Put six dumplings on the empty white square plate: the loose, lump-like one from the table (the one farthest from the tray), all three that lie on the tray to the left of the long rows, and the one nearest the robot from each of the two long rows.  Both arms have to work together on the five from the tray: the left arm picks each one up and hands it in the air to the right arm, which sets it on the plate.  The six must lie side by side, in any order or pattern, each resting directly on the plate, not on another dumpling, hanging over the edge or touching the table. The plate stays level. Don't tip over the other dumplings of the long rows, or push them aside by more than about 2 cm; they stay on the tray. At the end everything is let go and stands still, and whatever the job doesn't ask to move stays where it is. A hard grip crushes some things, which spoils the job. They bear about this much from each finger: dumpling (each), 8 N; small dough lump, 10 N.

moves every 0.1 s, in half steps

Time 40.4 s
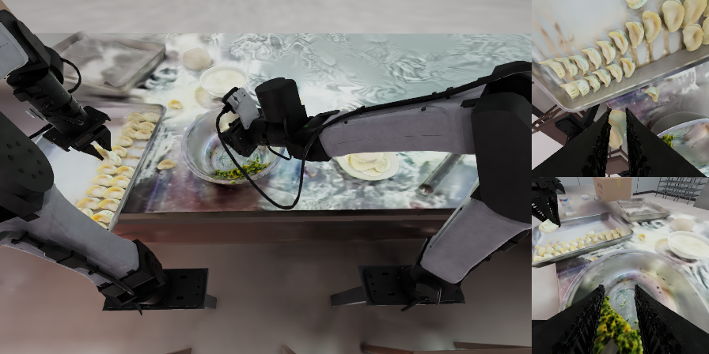C557 R473597349423544546552502585042 L408600333502600500548499588020

R462430454515504519500 L576466503500492500500
R462428454516504521500 L571466501501490502500
R463428456516506521500 L573464502503490501500
R456428446515504524500 L586462509503492501500
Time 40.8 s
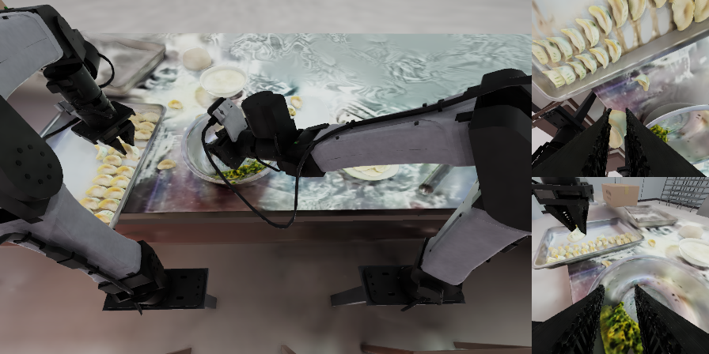C557 R466595340420540544549500587042 L420600336503600498548500588020

R463430456514504522500 L571460506503494501500
R455440474511506521500 L567458508505492502500
R446450492510508519500 L568456514505490502500
R432460495509508518500 L576458516504492500500
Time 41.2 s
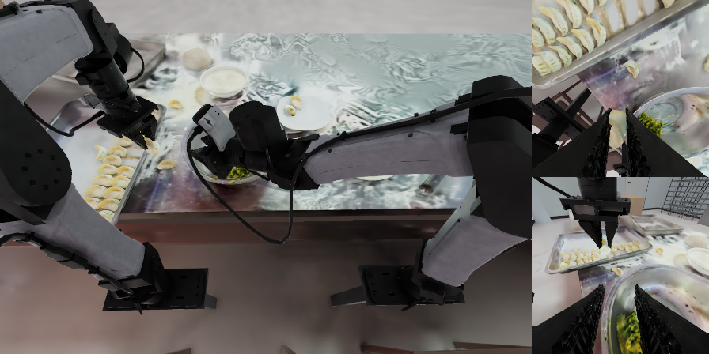C557 R460593334417534543546499589042 L432598339502600499549500587020

R431464498508506516500 L568462514503492501500
R439464509507508514500 L538472503500490500500
R449458523506510515500 L515482494497490499500
R450458529506510515500 L504482491497492499500
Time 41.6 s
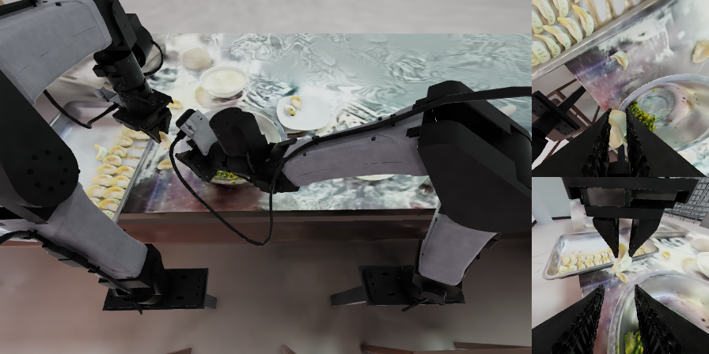C557 R452595334416532543545499589042 L438596342502600501548498588020

R456462523505510513500 L504482491497494499500
R463466520504510512500 L504482491
R469464519504510512500 L503482492
R470464516504510512500 L503484494
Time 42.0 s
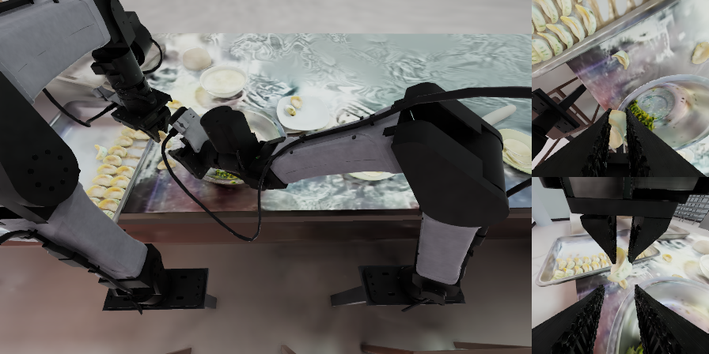C557 R448595336416531543545499589042 L438595341502600500546499589020

R472464515503508510500 L503490494
R472466515503508510500 L503494494
R472468515503508510500 L503496496
R477470512502508508500
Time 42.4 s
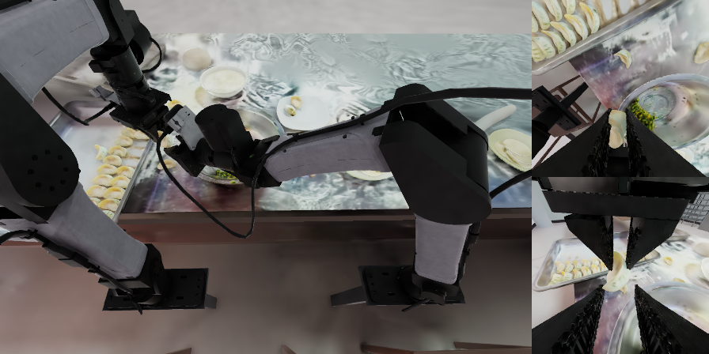C557 R445595338415530544545499589042 L438594340502600499546500589020

R482472509502508508500 L501498502
R488470507502508508500
R488468507502508508500
R488468507502508508500
R488468507502508508500
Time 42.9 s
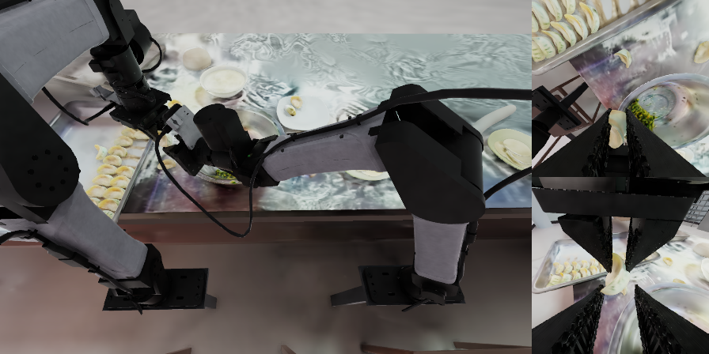C557 R444594338415529545546499589042 L438594340502600499546500589020

R490472503501508506500
R493482499500506504500
R497494499
hold
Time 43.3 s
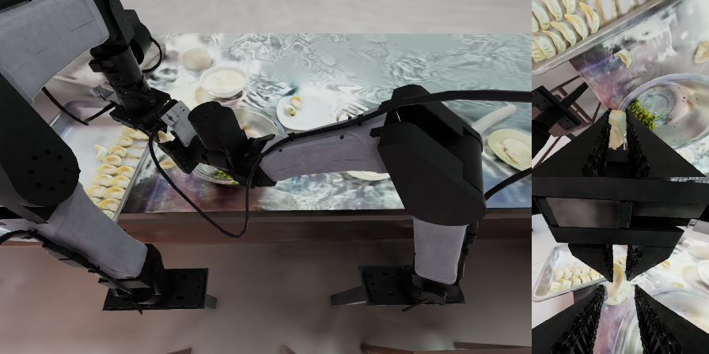C557 R443592338416527547549500587042 L438594340502600499546500589020

hold
hold
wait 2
R500502500502498499495
R500506500500498500495
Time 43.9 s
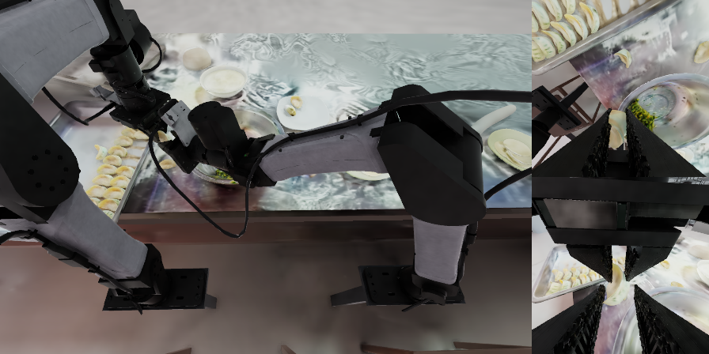C557 R443591339416527547549500587039 L438594340502600499546500589020

R500506500500498500495
R500506500500498500495
R500504500500498500495
R500504500500498500495
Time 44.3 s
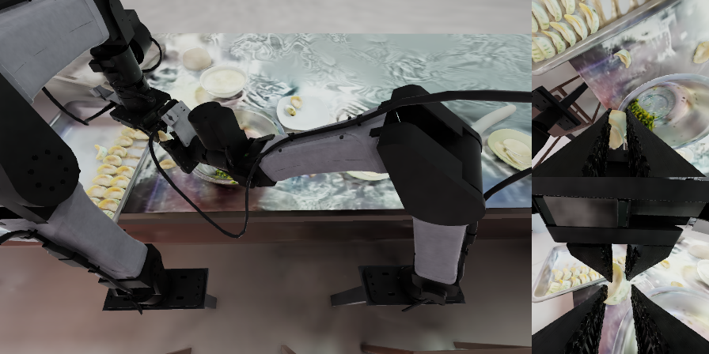C557 R443592339416527547549500587032 L438594340502600499546500589020

R500504500502498499495
R499502498502498499495
R500502500500500500495
R500500500500500500495
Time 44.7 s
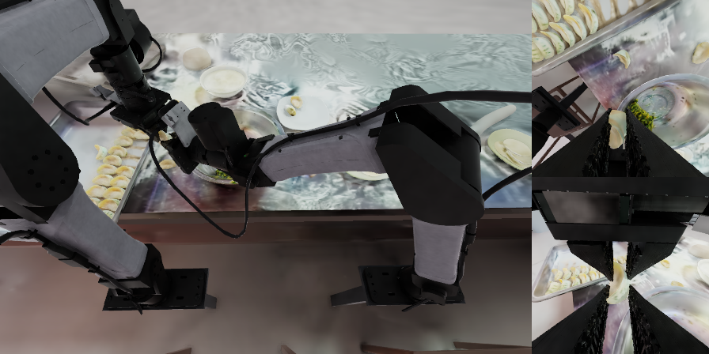C557 R443592339416527547549500587025 L438594341502600500546499589020

R500500500500500500495
hold
hold
hold
hold
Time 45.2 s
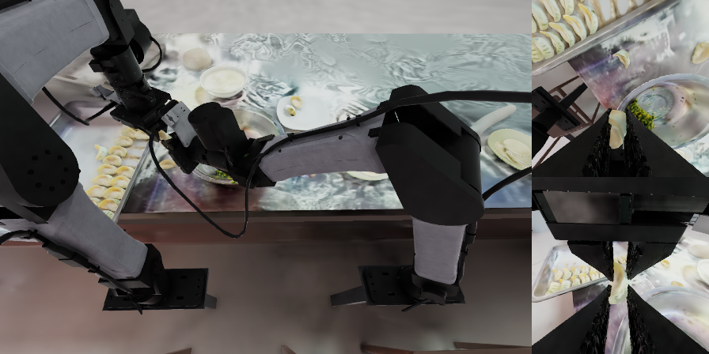C557 R443592339416527547549500587022 L438594341502600500546499589020

L501500497500500500517
L501500497500500500517
R530494493 L485500506500500500510
R558488485499502498500 L469502514
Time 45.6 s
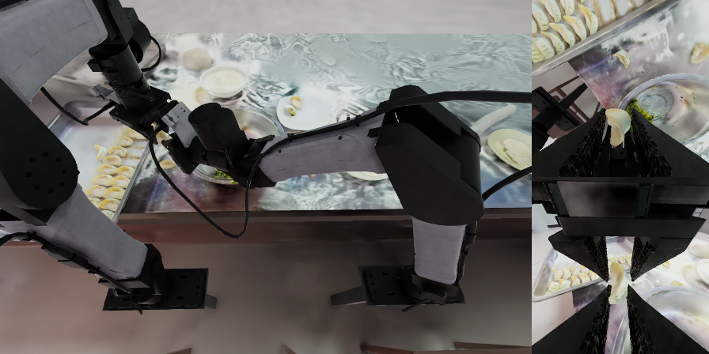C557 R444594338417528547549500587022 L438593341502600501546499589036

R583480477 L456504523
R569454482 L460502523
R564432514502506508500 L459508529497504499500
R564442541501510506500 L456516528496508500500
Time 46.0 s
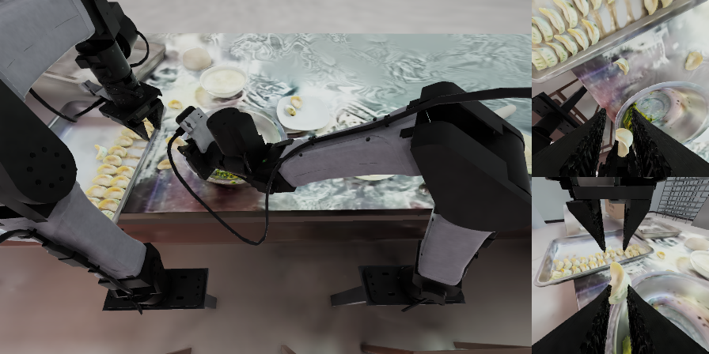C557 R453593337418531549551500586022 L433592343501600503546497589036

R579468556496512500500 L448518530493510499500
R567480542494508497500 L457516525496508500500
R564484536493506495500 L457518525496512500500
R564484532492504493500 L455522522496516500500
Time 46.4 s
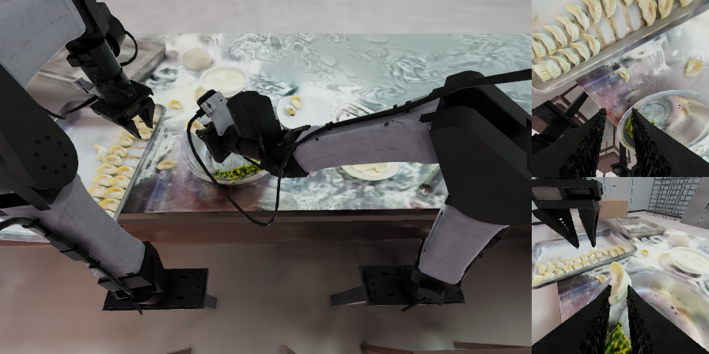C557 R462592347422532554557500582022 L427593345502600502550498587036

R572486539489506492500 L446524526496518500500
R565488534492506493500 L454524524496514500500
R565490534491506491500 L455524526497516499500
R563490530491504491500 L452524530500518500500
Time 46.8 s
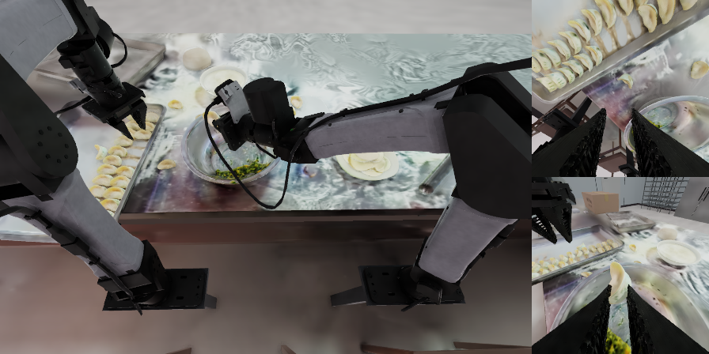C557 R471594356427537558563502578022 L422595346502600500556499583036

R571488540489506492500 L444526532500520500500
R560476532493504495500 L452524530500516500500
R558470533495504496500 L452526530500518500500
R554462535495504496500 L450526529500520500500
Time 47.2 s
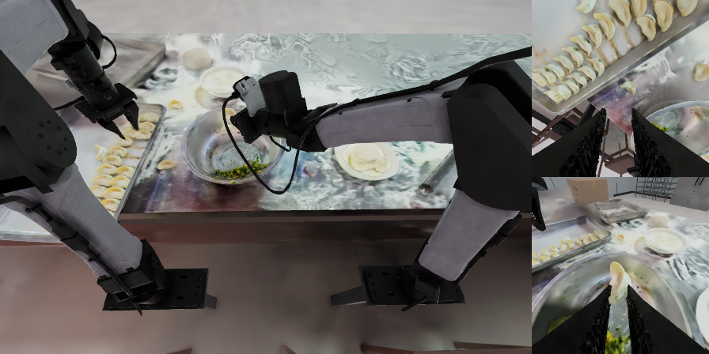C557 R480598364433545559567503574022 L416597347502600500562499578036

R560458545495504496500 L442528531500520500500
R552452538 L450526529500516500500
R552458538496504497500 L450526529500518500500
R553468536495504496500 L450528529501520502500
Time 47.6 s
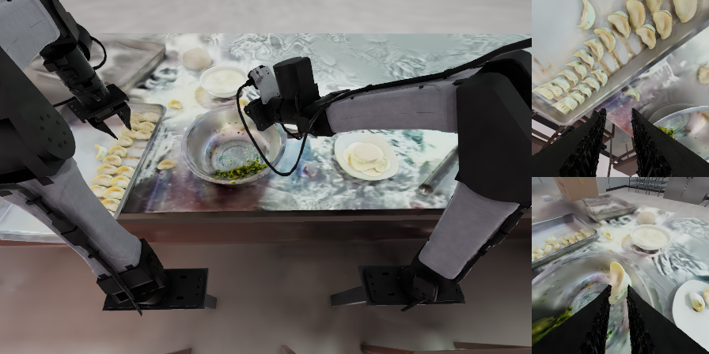C557 R489597373438548562572503570022 L410599349502600500568499573036

R559468544495506494500 L442530531501520502500
R551472537495504496500 L450528526498516501500
R553482536493504495500 L448528525498516501500
R551492537491502491500 L446530526500518500500
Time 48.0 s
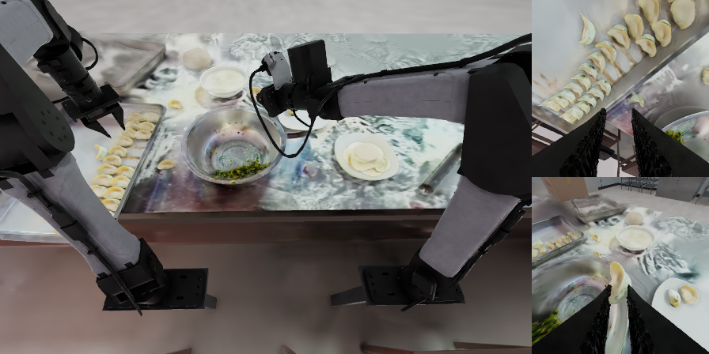C557 R497593381442549565576503565022 L404600351502600500574498567036

R558498546488504490500 L439532525500520500500
R549504537488504490500 L447530523498516501500
R552518534485504490500 L447532523498518501500
R552522534483504489500 L447532523498518501500
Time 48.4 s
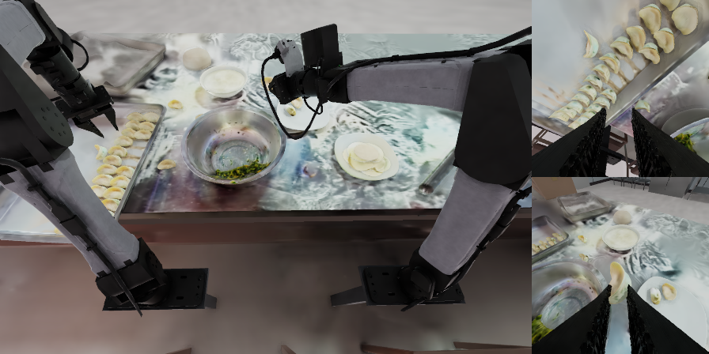C557 R506592390448553567580502561022 L398602353502600500579498561036

R557518544483504489500 L439534525498520501500
R552512534486504491500 L447532519498516501500
R553514533486504491500 L447536519497516499500
R551518532485504490500 L446536517497518499500
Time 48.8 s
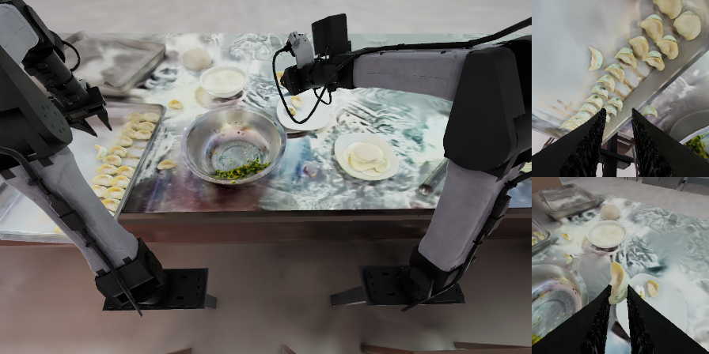C557 R514593399454557568583501556022 L392604355501600501584498555036

R556516545484504490500 L439540521497518499500
R551514532486504491500 L448540514496514497500
R554520530484504490500 L452542512495514498500
R552526529484504490500 L452544512496514497500
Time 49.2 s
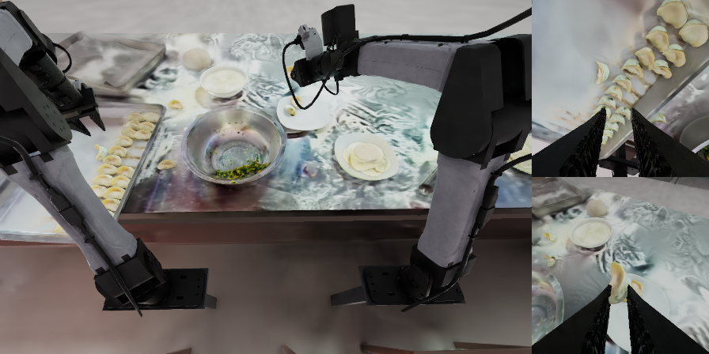C557 R522593408459560569586500551022 L386606358501600502587499549036

R556528543484506490500 L447548515496514497500
R551528528485506492500 L455546508495512498500
R552540525482506491500 L455550510495510498500
R549550524482504491500 L456554512496510497500
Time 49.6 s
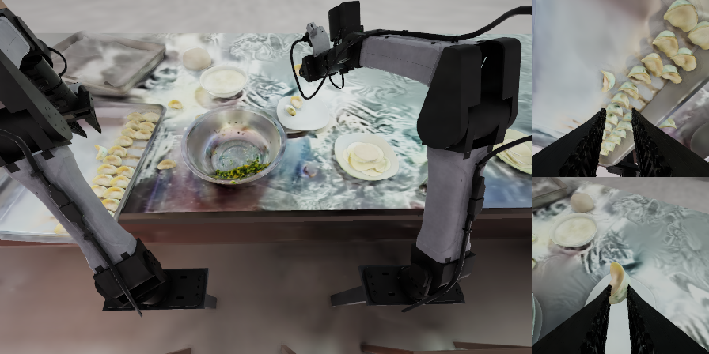C557 R530597416464564568588499547022 L381609359501600501590499544036

R548556531485506492500 L451556514496508497500
R545554521485504492500 L455554510496506497500
R535556506487502493500 L459554508
R522548500490500494500 L465550507
